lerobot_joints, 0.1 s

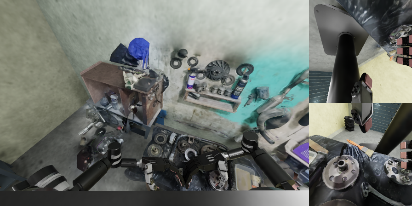R joints 128 -64 -122 -46 -67 -93 113, 286 -320 115, -90 44 6, 21 54 -82, 114, tips -36 85 166, 55 207 224, 54 235 200, 52 252 167. L joints 50 98 132 27 62 61 67, 274 -42 115, -79 -55 26, -19 63 75, 114, tips -32 -93 162, 46 -215 210, 42 -241 185, 37 -257 151. Torso joints 56. Base. Camera 108 -2 958, 71 0 -71, 0 -100 0
{"right_j1.pos": 127.6, "right_j2.pos": -64.4, "right_j3.pos": -121.8, "right_j4.pos": -46.3, "right_j5.pos": -66.8, "right_j6.pos": -93.5, "right_j7.pos": 113.3, "right_grip.pos": 97, "right_thumb_x.pos": -36.0, "right_thumb_y.pos": 85.3, "right_thumb_z.pos": 166.4, "right_index_x.pos": 55.3, "right_index_y.pos": 206.6, "right_index_z.pos": 224.2, "right_middle_x.pos": 54.2, "right_middle_y.pos": 234.6, "right_middle_z.pos": 199.9, "right_ring_x.pos": 51.7, "right_ring_y.pos": 251.8, "right_ring_z.pos": 166.6, "left_j1.pos": 50.3, "left_j2.pos": 98.3, "left_j3.pos": 131.9, "left_j4.pos": 27.3, "left_j5.pos": 61.6, "left_j6.pos": 60.5, "left_j7.pos": 66.9, "left_grip.pos": 93, "left_thumb_x.pos": -31.5, "left_thumb_y.pos": -93.2, "left_thumb_z.pos": 162.1, "left_index_x.pos": 45.9, "left_index_y.pos": -215.0, "left_index_z.pos": 210.0, "left_middle_x.pos": 41.9, "left_middle_y.pos": -241.2, "left_middle_z.pos": 184.8, "left_ring_x.pos": 36.7, "left_ring_y.pos": -256.6, "left_ring_z.pos": 151.3, "t1.pos": 56.1, "forward.pos": 0.0, "left.pos": 0.0, "turn_left.pos": 0.0}

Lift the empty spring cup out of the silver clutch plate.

{"right_j1.pos": 127.6, "right_j2.pos": -64.4, "right_j3.pos": -121.8, "right_j4.pos": -46.3, "right_j5.pos": -66.8, "right_j6.pos": -93.5, "right_j7.pos": 113.3, "right_grip.pos": 97, "right_thumb_x.pos": -35.7, "right_thumb_y.pos": 85.4, "right_thumb_z.pos": 166.5, "right_index_x.pos": 55.2, "right_index_y.pos": 206.6, "right_index_z.pos": 224.1, "right_middle_x.pos": 54.8, "right_middle_y.pos": 234.6, "right_middle_z.pos": 199.9, "right_ring_x.pos": 51.7, "right_ring_y.pos": 251.7, "right_ring_z.pos": 166.6, "left_j1.pos": 50.3, "left_j2.pos": 98.3, "left_j3.pos": 132.0, "left_j4.pos": 27.3, "left_j5.pos": 61.6, "left_j6.pos": 60.5, "left_j7.pos": 66.9, "left_grip.pos": 93, "left_thumb_x.pos": -31.4, "left_thumb_y.pos": -93.4, "left_thumb_z.pos": 161.9, "left_index_x.pos": 45.8, "left_index_y.pos": -214.9, "left_index_z.pos": 210.0, "left_middle_x.pos": 42.1, "left_middle_y.pos": -241.3, "left_middle_z.pos": 184.9, "left_ring_x.pos": 37.4, "left_ring_y.pos": -256.9, "left_ring_z.pos": 151.4, "t1.pos": 56.1, "forward.pos": -1.8, "left.pos": 9.7, "turn_left.pos": 0.0}
